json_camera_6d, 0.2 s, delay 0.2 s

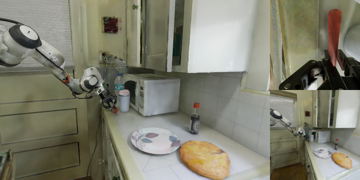R -157 141 1081, 44 83 33, 84 -52 18, 20. Camera 376, 0 -98 -20
{"arm": {"position": [-0.157, 0.141, 1.081], "rotation": [-0.325, -0.196, 0.925, 0.835, -0.519, 0.184], "gripper": 0.020}}

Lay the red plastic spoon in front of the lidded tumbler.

{"arm": {"position": [-0.156, 0.143, 1.085], "rotation": [-0.325, -0.198, 0.925, 0.835, -0.520, 0.182], "gripper": 0.000}}
